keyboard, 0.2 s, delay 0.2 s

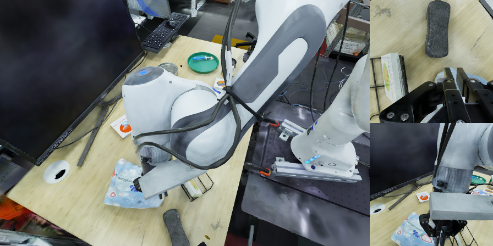R -63 529 137, 2 95 -32, -89 -13 -44, 12. Camera 684, 0 82 58, 100 0 0

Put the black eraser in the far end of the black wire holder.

> d6 f16 s16 i1 e2 j2 z32
